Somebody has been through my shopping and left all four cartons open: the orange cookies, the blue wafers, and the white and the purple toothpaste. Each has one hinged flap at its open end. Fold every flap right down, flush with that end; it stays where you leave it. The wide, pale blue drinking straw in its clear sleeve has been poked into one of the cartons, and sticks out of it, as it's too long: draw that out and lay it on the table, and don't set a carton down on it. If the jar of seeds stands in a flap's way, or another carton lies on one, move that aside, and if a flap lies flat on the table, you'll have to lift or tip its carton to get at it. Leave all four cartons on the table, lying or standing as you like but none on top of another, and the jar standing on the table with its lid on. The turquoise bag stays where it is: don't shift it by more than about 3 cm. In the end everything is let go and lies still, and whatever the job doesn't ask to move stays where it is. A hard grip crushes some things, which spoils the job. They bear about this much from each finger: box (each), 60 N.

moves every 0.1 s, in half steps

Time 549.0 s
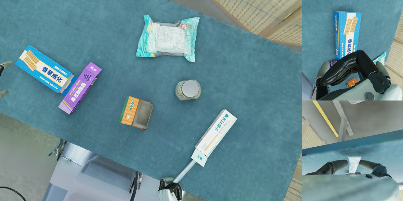C588 R523766178540579547423501564023e541683118 L381721278551581529541448575102e336650212

R451500452
R449498460
R446496494500492504490
R445496523500482504490
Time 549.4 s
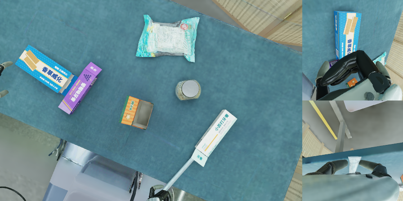C588 R514766173539579547422500563023e539684114 L381721278551581529541448575102e336650212

R459496553500480500490
R469498563500482500490
R487498547501488498490
R502500548501492498490
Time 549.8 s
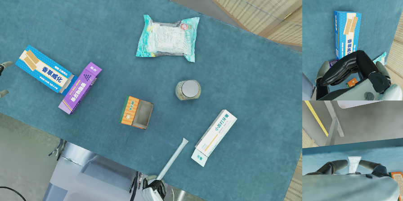C588 R508765183533579551416500554023e543683122 L381721278551581529541448575102e336650212

R510502562500492500490
R509500552
R521502547
R531506552
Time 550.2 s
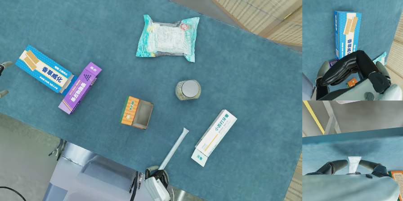C588 R511766194530580552414500551023e545683129 L381721278551581529541448575102e336650212

R528502546
R507510517
R496518503
R497516501
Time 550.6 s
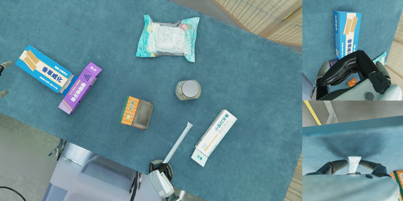C588 R514768198531579552414500551023e544684132 L381721278551581529541448575102e336650212

R496512500
R496504500500498500531
R496502498500498500531
R496500498500498500522
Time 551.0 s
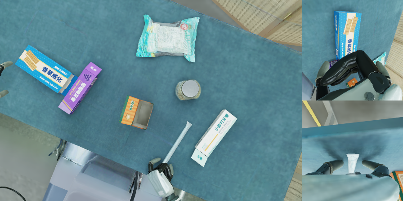C588 R513769198531579553414500550041e543686133 L381721278551581529541448575102e336650212

R501498498498500499507
R501472498
R500446500
R504430502
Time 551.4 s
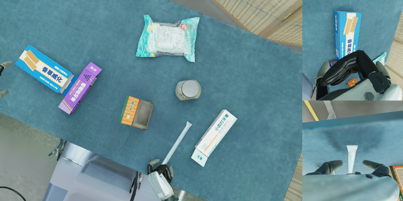C588 R513761197531579553414500550044e547679132 L381721278551581529541448575102e336650212

R506428501
R506458501
R504488502
hold
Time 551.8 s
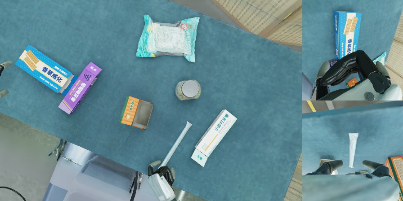C588 R513754197531579552414500551044e551672131 L381721278551581529541448575102e336650212

hold
hold
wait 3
R530476498496512498540
R560454498493526496540
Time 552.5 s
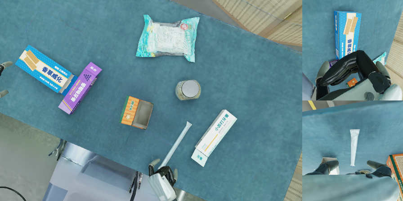C588 R515752198532580551415501552063e552670131 L381721278551581529541448575102e336650212

R574454496492530494537
R570466492492526494520
R556476493495520497511
R559482495495520497500
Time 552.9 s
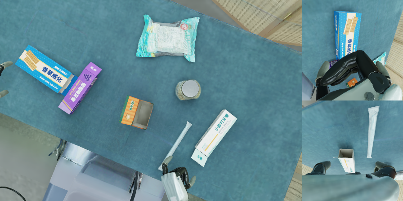C588 R529744197544580540427507568097e554659125 L381721278551581529541448575102e336650212

R565484496493524496500
R559488495494520495500
R559500495495520497500
R562508494495522497500
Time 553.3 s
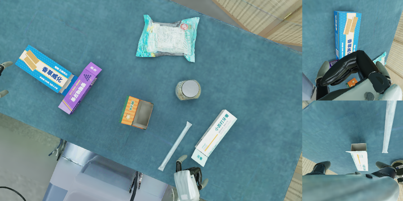C588 R540742197551580531436511576097e555654124 L381721278551581529541448575102e336650212

R559508495495520497500
R532506494496510498500
R525510495497508496500
R527516496496510498500
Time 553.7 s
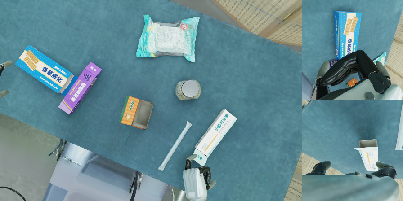C588 R549744196555580523445514582097e555654123 L381721278551581529541448575102e336650212

R524518497496512498500
R519514499498508499500
R513514498497506501500
R515510497498506499500
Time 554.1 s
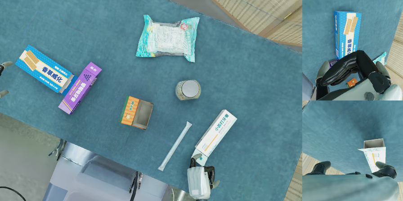C588 R553746196557580519450516585097e554656123 L381721278551581529541448575102e336650212

R512510499498506499500
R514510498
R513510498498506499500
R508506497
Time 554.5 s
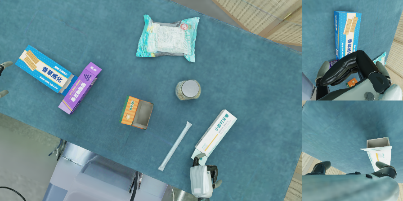C588 R555748196559579516453518586097e554657123 L381721278551581529541448575102e336650212

hold
hold
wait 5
R496514491
R489528483
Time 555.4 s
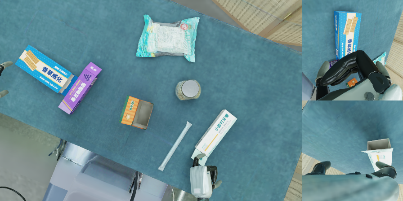C588 R555750195559579515454518587097e554659122 L381721278551581529541448575102e336650212

R483536477
R482532482
R487534486
R491538491
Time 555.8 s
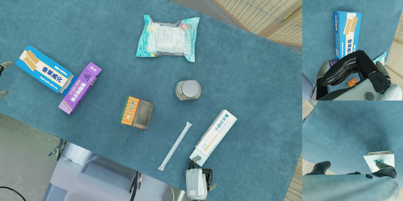C588 R552757192559579515454518587097e551665121 L381721278551581529541448575102e336650212

R497538501
R503536511
R509526518
R509518521
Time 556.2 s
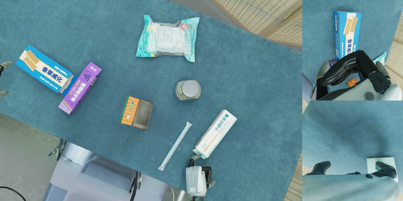C588 R554764193559580515454518587097e550671123 L381721278551581529541448575102e336650212

R511510522
R513506523
R515502524
R516500522
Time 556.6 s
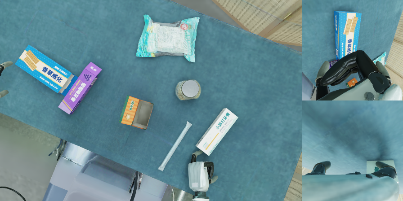C588 R556765196558580515453518587097e550672125 L381721278551581529541448575102e336650212

R501494503
R484488483
R474476468
R472468463
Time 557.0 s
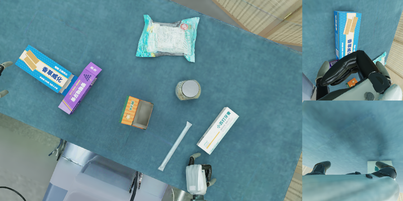C588 R553763194559579515453518587097e550671123 L381721278551581529541448575102e336650212

R473454461
R470446457
R484466474
R497490489
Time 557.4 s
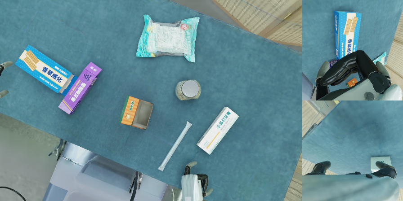C588 R548755187559580515453518587097e551664117 L381721278551581529541448575102e336650212

hold
hold
hold
L513512493503514506480
L526522484507528513480
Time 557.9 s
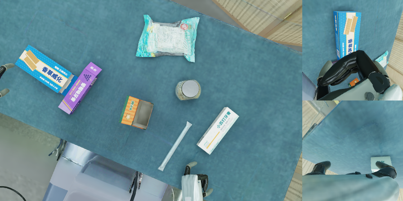C588 R548755187559580515453518587097e551664117 L382722277550582528547448571087e336651213

L535528480508534515492
L535526480507536517500
L535526480507536517500
L535524480508536515500
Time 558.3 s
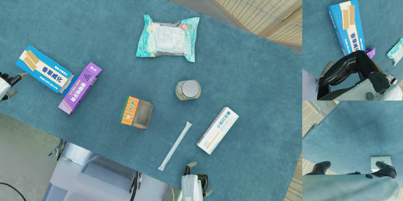C588 R548754187559580515453518587097e551664117 L388727273545587520569451554083e339654217

L536526478506534514500
L536526478508534515500
L536526478508536515500
L534524479508536515500
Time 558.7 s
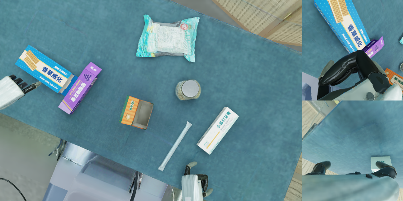C588 R548754187559580515453518587097e551664117 L395733269540591514585458533083e342656221

L534524479506536514500
L535526480505534516500
L535526480507534517500
L534528479508536515500
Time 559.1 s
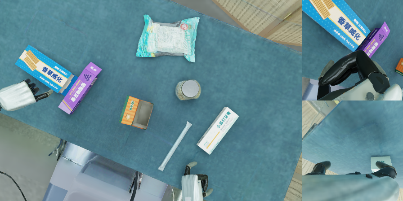C588 R548754187559580515453518587097e551664117 L401737266533594510593466512083e347657226

L534528479508536515500
L534528479508536515500
L533528481507534517500
L531530480507534517500
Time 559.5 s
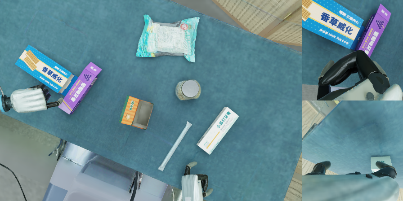C588 R548754187559579515453518587097e551664117 L407743262524597508596477487083e353658231

L533530481507536517500
L530532482507536517500
L529528484508532515500
L524526485507526513500
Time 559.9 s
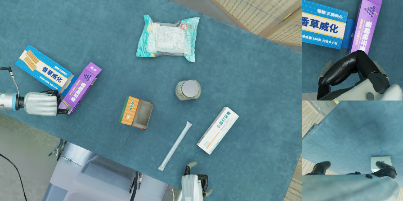C588 R548754187559579515453518587097e551664117 L414749258515599509592490462083e361659237

L517522489504522509500
L508512493502514505500
L508508493502510505500
L510510494502512505500
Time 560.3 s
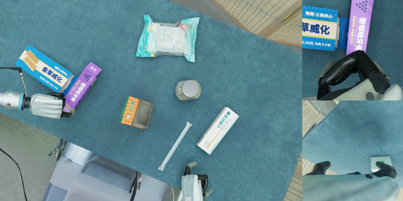C588 R548754187559580515453518587097e551664117 L416752257511599510588495452083e365659239

L509512496502512505500
L510512494502512505500
L509510491502512505500
L507510495503510506500
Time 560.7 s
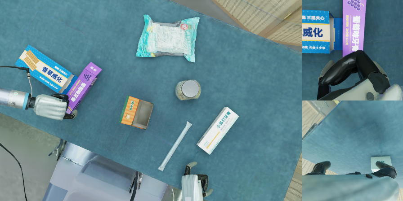C588 R548754187559580515453518587097e551664117 L418754256508599510584499446083e369660240

L504508497503506504500
L501504498
hold
hold
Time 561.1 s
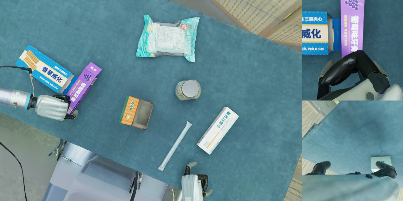C588 R548754187559580515453518587097e551664117 L419754256507599511583500444083e369660240

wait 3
L500506500
L500512500
L500514500
L500512500
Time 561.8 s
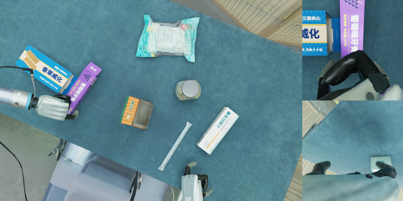C588 R548754187559580515453518587097e551664117 L419756256507599511583500444083e370662240

L500514500
L501514498
L499514497
L498512499
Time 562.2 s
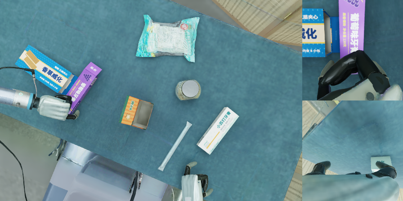C588 R548754187559580515453518587097e551664117 L419759256508599511583500444083e370665239

L500512500
L500512500
L500514500
L500512500
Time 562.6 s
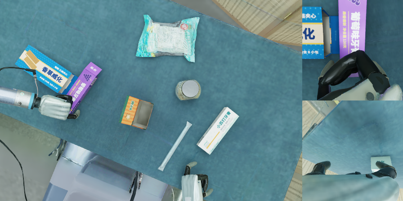C588 R548754187559580515453518587097e551664117 L419762256507599511583500444083e371669238

L501510498
L499510497
L498506499499500502460
L498502499497500501460
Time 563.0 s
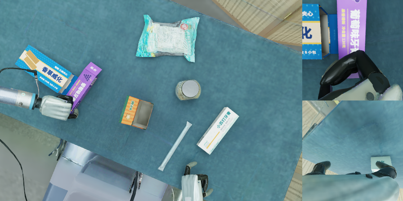C588 R548754187559580515453518587098e551664117 L419763256507599511583500444054e372671237

L502500501500500500460
L502500501501500498460
L500498500500500500460
L500498500500500500460
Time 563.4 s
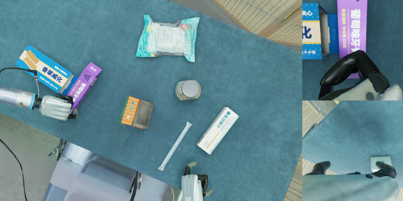C588 R548754187559580515453518587098e551664117 L419763256507599511583500444050e372672237

hold
hold
hold
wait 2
L520470488
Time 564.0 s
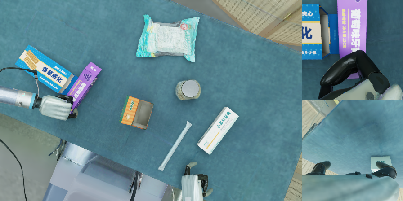C588 R548754187559580515453518587098e551664117 L419763255507599511582500443050e372669238

L537438477
L550440474
L551462472
L539480473
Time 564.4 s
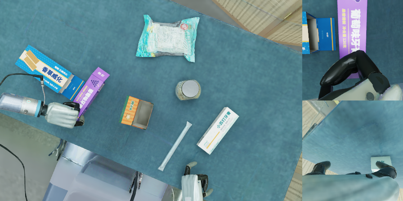C588 R548754187559580515453518587098e551664117 L429753248508599511582500443050e372655243

L536510478
L539536477
L535536471
L518530487
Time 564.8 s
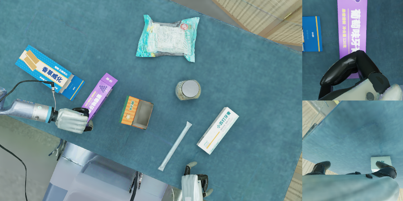C588 R548754187559580515453518587098e551664117 L435758244507599511582500443050e375657243

L505532498
L500526500
L499518497
L498508499498500499538
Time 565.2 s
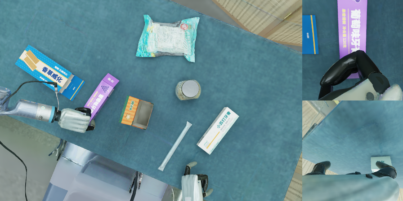C588 R548754187559580515453518587098e551664117 L436763244507599511582500443050e376662242

L497504496498500499538
L499498497498500499529
L496498498499500502507
L496470498
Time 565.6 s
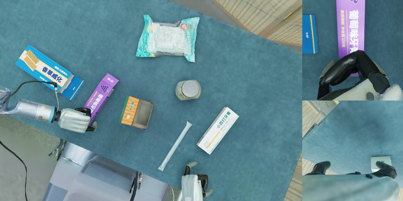C588 R548754187559580515453518587098e551664117 L436762244508599510582499443076e376662242

L498446499
L499432506
L499430506
L498458504
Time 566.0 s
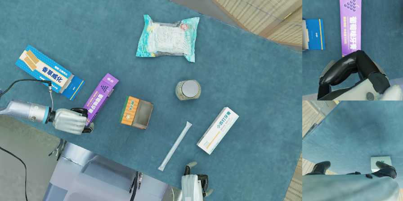C588 R548754187559580515453518587098e551664117 L436750244508599510582499443076e374649244

L498488504
L497502501
hold
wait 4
L505488512498488508523
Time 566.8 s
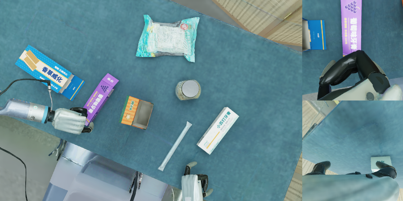C588 R548754187559580515453518587098e551664117 L436748244506599510583501445082e374646244

L512478524498474517523
L519472537499470520513
L516476538499470520505
L518478539499470520500
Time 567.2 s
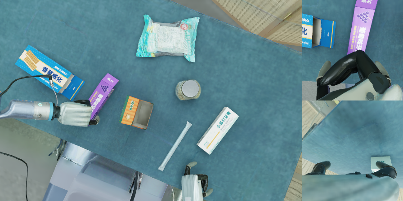C588 R548754187559580515453518587098e551664117 L439743250491599508592512462097e376635243

L519478537498470521500
L521482538498470521500
L521484538498470521500
L519488537498468521500
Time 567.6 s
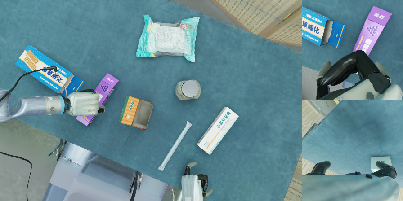C588 R548754187559580515453518587098e551664117 L442740258474597503595526483097e382627243

L521490538499468520500
L520496535496468520500
L523500534494468520500
L523504534496470520500
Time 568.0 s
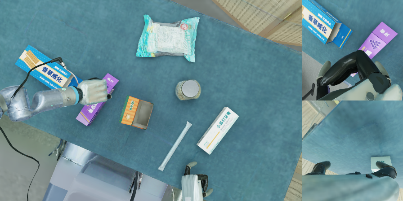C588 R548754187559580515453518587098e551664117 L447739266461592494592540503097e394624242

L522508536498470521500
L520514535498470521500
L518516534498472521500
L515520528497474519500
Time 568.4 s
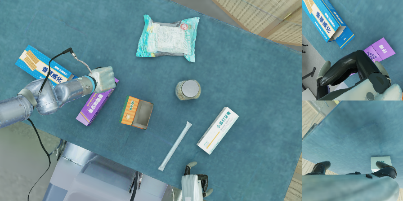C588 R548754187559580515453518587098e551664117 L450742274450585483582553521097e410625240

L514520521497478514500
L511518513498482512500
L506510505498490508500
L504510505499492506500
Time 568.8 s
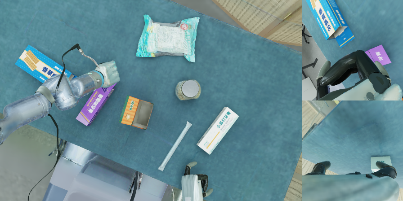C588 R548754187559580515453518587098e551664117 L452744277446581476575559529097e417630239

L505512507499490506500
L505512507498490508500
L506510505498490508500
L506512505499490506500
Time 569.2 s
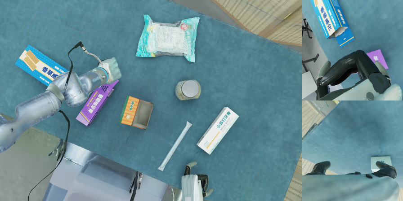C588 R548754187559580515453518587098e551664117 L453746279444578472570563534097e421635238

L506512505499490506500
L504508502498494504500
L504504497
hold
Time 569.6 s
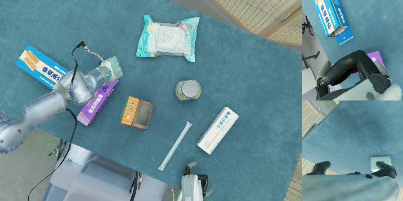C588 R548754187559580515453518587098e551664117 L454747280443577470567564536097e423638238

hold
hold
L495514493
L493524487
L490536488
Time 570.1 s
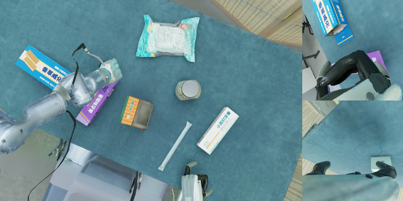C588 R548754187559580515453518587098e551664117 L453750278443577469567564536097e423639238

L493538492
L489534490
L487528486
L484520483
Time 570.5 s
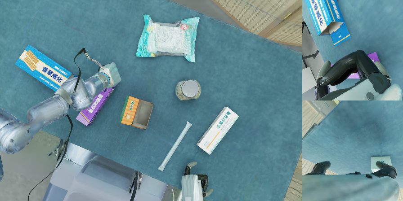C588 R548754187559580515453518587098e551664117 L451757275444576469567564536097e425642237

L487512482
L489502483
L489498483
L501494503
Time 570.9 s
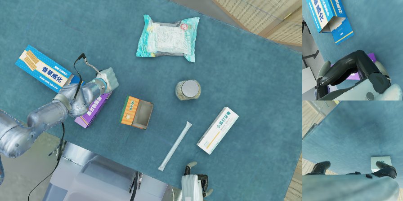C588 R548754187559580515453518587098e551664117 L448758272443576469567565536097e426640236

L516488526
L523476537
L524470533
L528458537
